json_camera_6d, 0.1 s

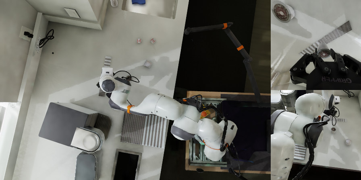R -210 -82 1353, -20 -18 96, -77 64 -4, 50. Camera 1429, 0 -8 -100
{"arm": {"position": [-0.210, -0.082, 1.353], "rotation": [0.608, 0.750, 0.260, -0.769, 0.638, -0.041], "gripper": 0.050}}

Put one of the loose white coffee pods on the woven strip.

{"arm": {"position": [-0.223, -0.080, 1.386], "rotation": [0.635, 0.734, 0.239, -0.747, 0.663, -0.053], "gripper": 0.009}}
